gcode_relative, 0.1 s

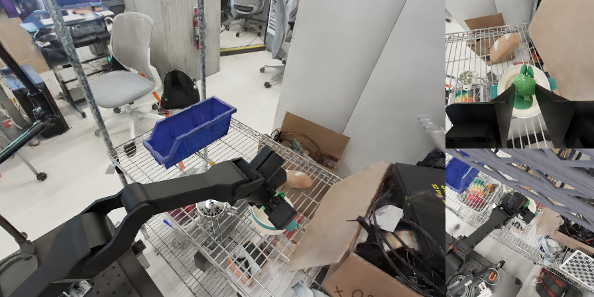R 643 -103 104, 64 -10 -76, -16 -99 0, 28. Camera 265 -277 649, 52 52 -68, 72 -69 3

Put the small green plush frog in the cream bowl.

G91 G1 X-1.2 Y-1.4 Z-2.0 A0.3 B0.1 C-0.6 S0.0
